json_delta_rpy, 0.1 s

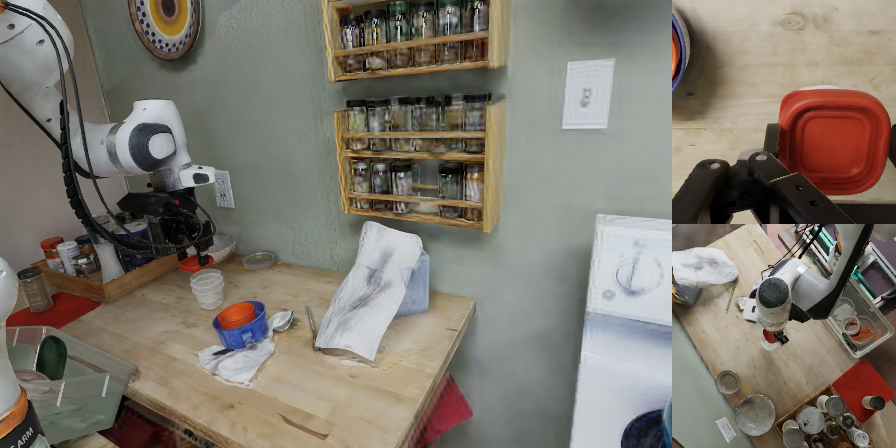R 455 137 131, 3 -1 -100, 2 100 -1, 68. Camera -92 -620 496, 78 53 -33, 53 -84 -9

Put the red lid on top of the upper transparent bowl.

{"arm": {"position": {"x": 4.9, "y": 0.2, "z": -3.7}, "rotation": {"roll": 0.0, "pitch": 0.1, "yaw": 1.0}, "grip": 0.32}}
